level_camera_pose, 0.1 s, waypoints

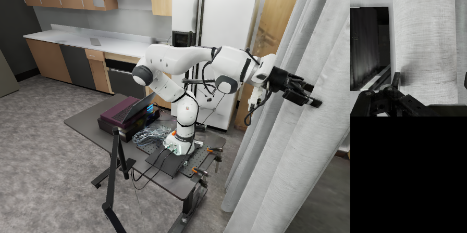R 440 291 506, 88 25 -40, 42 -2 91, 88. Camera 956, 0 58 81, 100 0 0
R610573376588525460542498591088

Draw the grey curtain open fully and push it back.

R612572374588524459542500591044
